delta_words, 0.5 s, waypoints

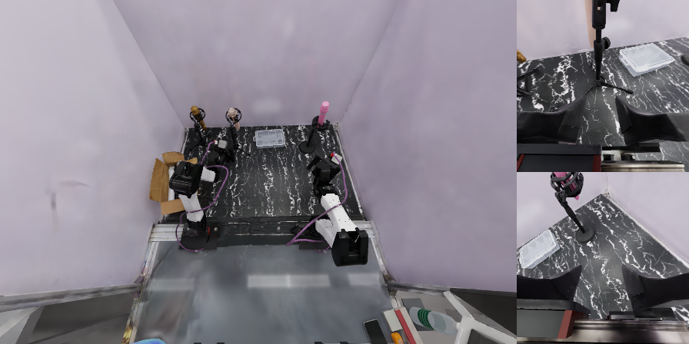R 328 815 502, 40 34 85, 85 22 -49, 86. L -199 883 667, 31 15 94, 95 -4 -31, 63. Camera 977, -2 87 50, 100 2 0

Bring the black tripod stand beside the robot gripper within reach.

L right 11 away 35 tipaway 8 ccw 2 close 3
